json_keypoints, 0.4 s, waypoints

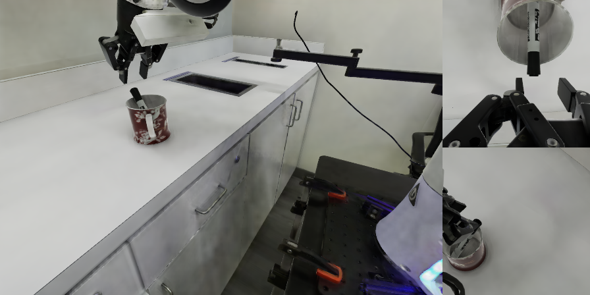R 619 -5 149, 46 -13 -88, 27 96 0, 45. Camera 218 371 290, 36 -76 -54, -90 -44 1
{"arm": {"points": [563.1, 10.4, 254.6, 609.9, -36.3, 149.3, 627.5, 26.3, 149.4]}}

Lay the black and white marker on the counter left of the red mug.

{"arm": {"points": [570.2, 6.5, 254.2, 618.2, -41.1, 149.7, 636.0, 21.8, 149.7]}}
